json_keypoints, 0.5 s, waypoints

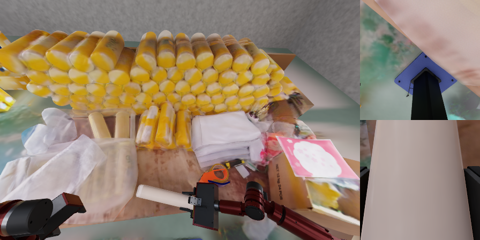R 415 -3 73, 19 75 -63, 97 -25 0, 50. L 378 432 121, 0 -1 -100, 68 -73 1, 78. Camera 361 65 740, 61 -9 -79, -6 -100 6
{"right": {"points": [392.6, -93.5, 148.7, 381.7, 5.3, 72.9, 449.1, -11.8, 72.8]}, "left": {"points": [377.6, 433.8, 241.1, 410.8, 396.6, 121.5, 344.3, 468.3, 120.7]}}

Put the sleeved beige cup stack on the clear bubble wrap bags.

{"right": {"points": [495.5, -164.6, 235.8, 527.8, -70.4, 162.8, 577.6, -99.4, 170.5]}, "left": {"points": [377.6, 433.8, 241.1, 410.7, 396.6, 121.5, 344.4, 468.2, 120.7]}}
